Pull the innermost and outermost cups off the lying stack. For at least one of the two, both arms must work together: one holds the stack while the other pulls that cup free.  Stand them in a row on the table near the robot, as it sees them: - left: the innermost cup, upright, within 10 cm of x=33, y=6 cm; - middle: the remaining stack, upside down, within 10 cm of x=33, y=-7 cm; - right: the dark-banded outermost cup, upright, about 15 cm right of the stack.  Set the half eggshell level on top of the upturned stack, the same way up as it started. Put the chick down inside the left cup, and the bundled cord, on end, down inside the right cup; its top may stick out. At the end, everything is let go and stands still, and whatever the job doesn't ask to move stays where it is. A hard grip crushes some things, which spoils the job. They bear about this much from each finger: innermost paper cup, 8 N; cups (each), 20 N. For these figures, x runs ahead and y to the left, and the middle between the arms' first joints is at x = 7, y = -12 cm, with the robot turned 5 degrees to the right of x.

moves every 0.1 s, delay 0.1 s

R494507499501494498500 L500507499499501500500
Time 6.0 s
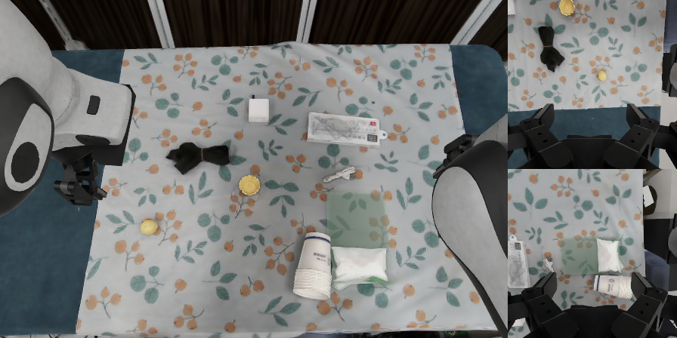C569 R569639289499600498490498400085e559552173 L444635304500600503493503400085e434553183

R488513498502487496500 L500515499499502500500
R473531495504472490500 L499533497497505500500
R461547491505459484500 L499551496495508500500
R451560487504449479500 L499567494494511500500
R446566483503443476500 L498576494492512500500
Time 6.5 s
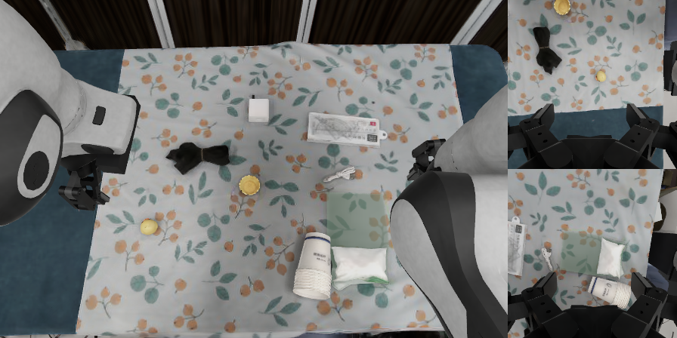C569 R563644291505600501511501401085e560552173 L444639303500600502489502401085e434553184

R446567483500441474500 L498579494492512500500
R447567485497441472500 L498579494492512500500
R446568488492442471500 L498578495492512501500
R444571490488443470500 L498577495492513501500
R445569491484449471500 L497572495492512501500
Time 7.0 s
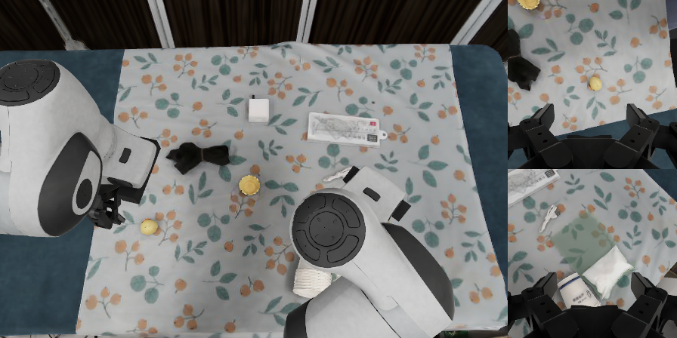C569 R542668285536591520577483439085e559550180 L444667301501600494475495403085e434547200

R445567492483455473500 L497568495492512501500
R455552497485469481500 L496553496494509501500
R467539501487481487500 L497539497495507501500
R482524504491491493500 L497523498497505501500
R492513506495497496500 L498512500498503501500
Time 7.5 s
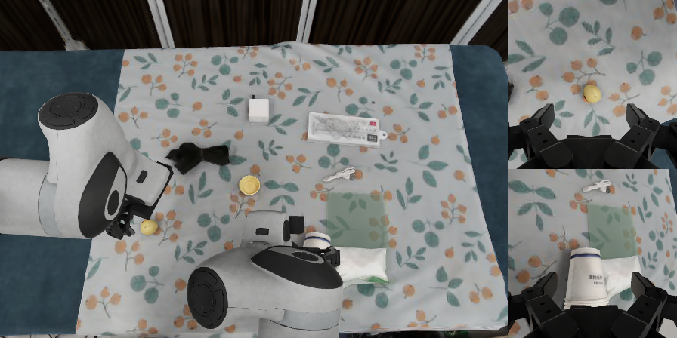C569 R526686281549582529587453487085e549545207 L444687299500599487464488407085e436544220

R498506505498499497500 L498505501
R501502503 L498503502
R502502502 L498503502
R502502502 L498504501
R501502501 L498504501
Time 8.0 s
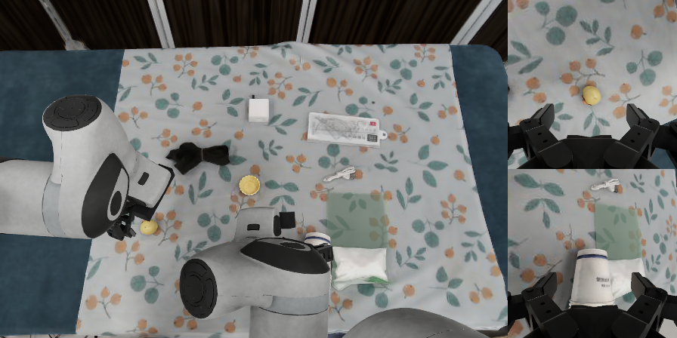C569 R524688282550582527586451490085e548546213 L444688299500599487464488408085e436544222

R500503501 L498504501
R499503500 L498504501
R499503500 L499503501
R499502500 L500502501
hold
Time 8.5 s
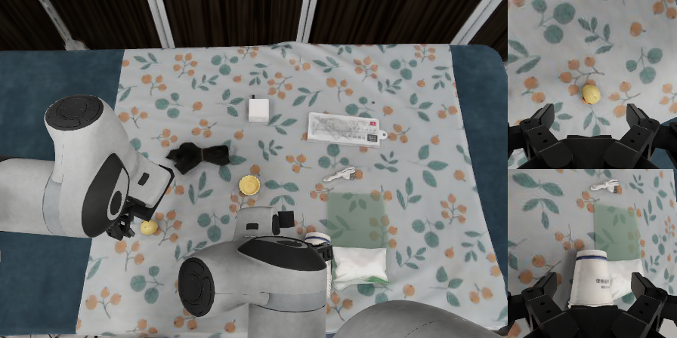C569 R525689283551581527586449490085e548546215 L443689299499599486462487408085e436544223

hold
hold
hold
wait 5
R502503497 L500505499500494501470
R504507494 L499511498501487502470
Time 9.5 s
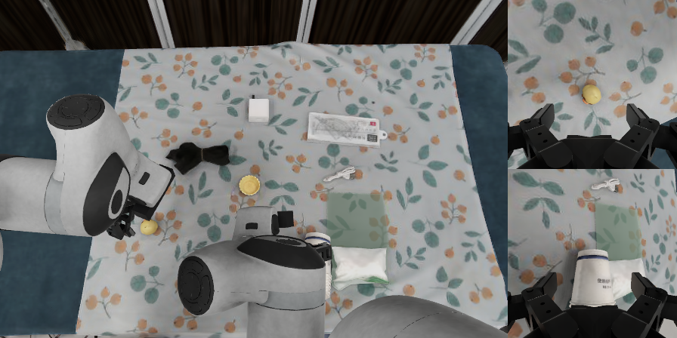C569 R524689283551581527586449490085e548546216 L443689299499599486463487408085e436545225

R508517489 L499524496500477504471
R512527484 L498537493500469505486
R515534482 L498544490499473504500
R515538482498501502500 L498546489499479503500
R512534485497502503500 L499539490498488501500
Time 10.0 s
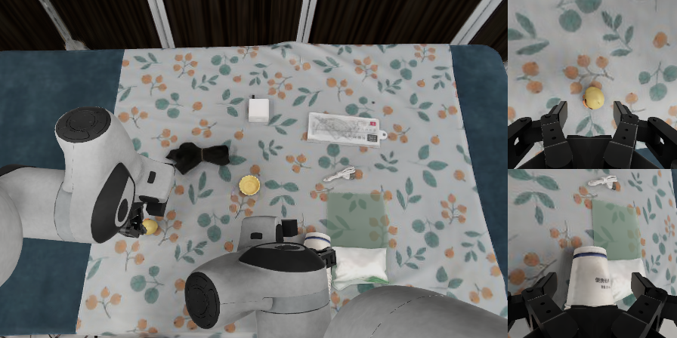C569 R528693281553579530585448489085e548547220 L443697299499599488489488401055e437545232

R510529487496502503500 L500531492498492500500
R507521491496501503500 L501520494499495500500
R505515493497501503500 L502511496500495499500
R502510495497501503500 L503505498500496499500
R501507495498501502500 L503502499500496499500
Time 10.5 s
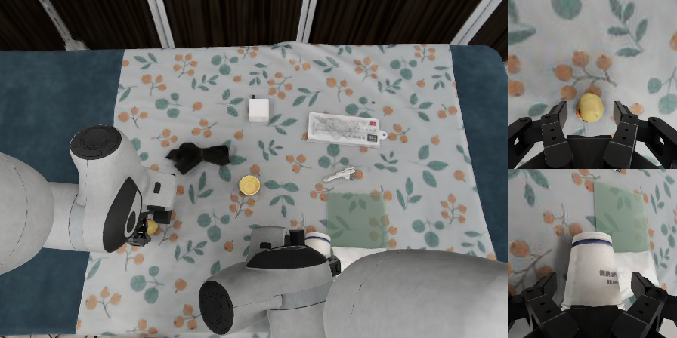C569 R531701278553580529585448489085e548549229 L442706297497599486495486401055e439548243

R501506496 L503501499500496499500
R501506496 L503501499500496499500
R501506496 L503501499500497499500
R501505496 L503501499500497499500
R501504496 L502501498
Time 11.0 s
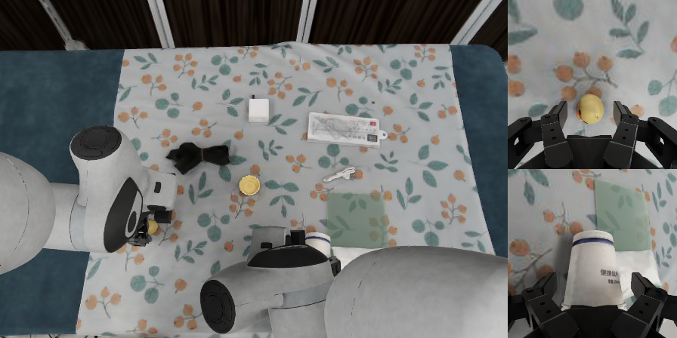C569 R531701278552580528585449489085e548549230 L442706297498599486496486401055e439548243

R501502497 L501501498
R501501498
hold
hold
hold
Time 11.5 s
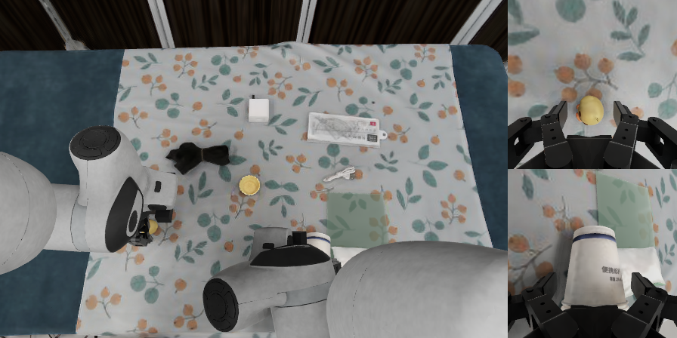C569 R531703277551581527586449489085e548549231 L443706297499599486498486401055e440548243

hold
hold
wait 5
R500499500500500500481 L500499501500500500460
R500499500500500500481 L500499501500500500460
R500499500500500500481 L500499501500500500460
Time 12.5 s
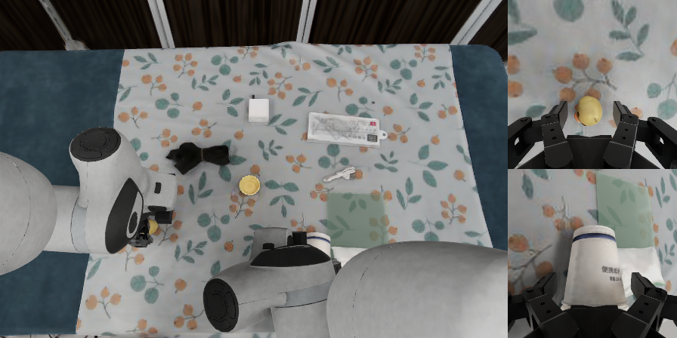C569 R531703277551581527586449489077e548549231 L443707297499599486498486401047e440548244

L500499501500500500461
L500499501500500500476
L500499501500500500476
L500499501500500500476
L500499501
L500499501
L500499501
L500499501
R498495501 L500494501
R496492502 L500489501
R492483504501503503500 L502475501500500498490
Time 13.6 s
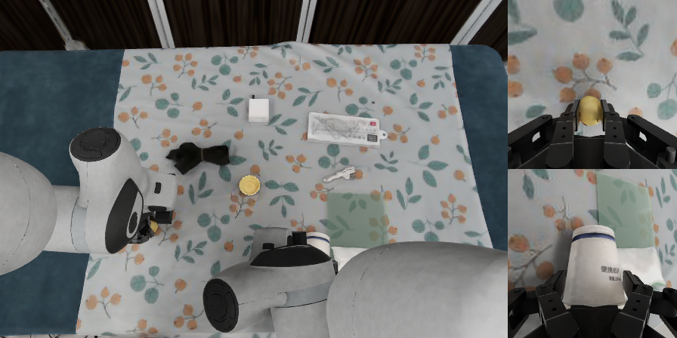C569 R531703277551582527586450489066e548549230 L443707297499599486498486401024e439548243

R489475507502505505500 L505462501
R487466511506514513500 L514448504500501492490
R488460515509521519500 L523439507501501487490
R491456516510529525500 L533434509502502481490
R496455517511534528500 L538433509503502478490
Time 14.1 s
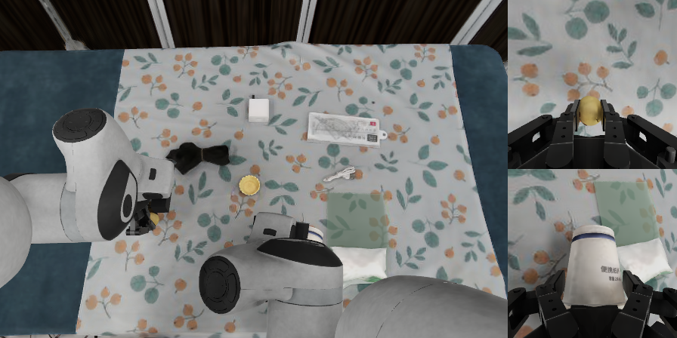C569 R524695280542588521589465471066e549546218 L447694299507599486499486401024e438545231

R497456517509537529500 L540434510503503477490
R496458515507539529500 L540436510503503476490
R493464516503540528500 L541437510503502476490
R491470518500541528500 L541438510503502475490
R488478523496541528500 L543442509503502475490
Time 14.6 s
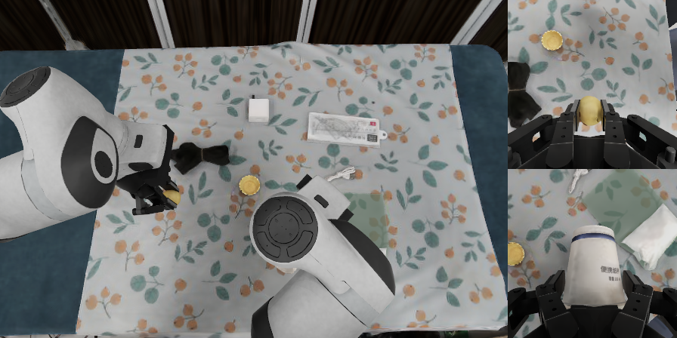C569 R521679287514598516568502427066e555545198 L462671304535593489495490401024e433545213

R486484529492542527500 L545444509504502475490
R482487534488543526500 L551453506504502476490
R479489537485544526500 L556460503504502476490
R478495533483538522500 L552471499503503479490
R479499529483532519500 L546479497503503482490
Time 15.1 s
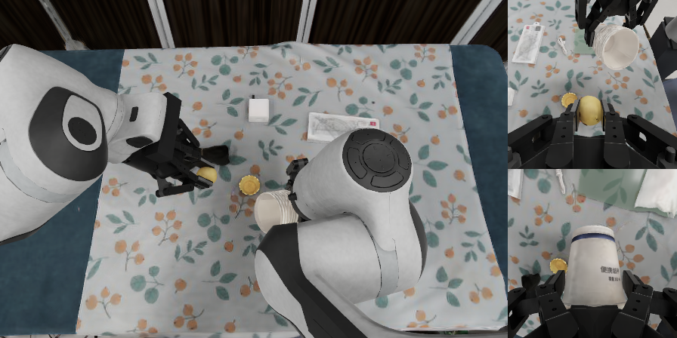C569 R518670297487599512522514403066e560545198 L480654308559580493494496400024e428546208

R483504520486521512500 L530486497502502487490
R486507512489513507500 L516491498501502492490
R488507505492506504500 L505495499501501496490
R489507502493503502500 L500497500501501497490
R491506500494502502500 L499497500501501497490
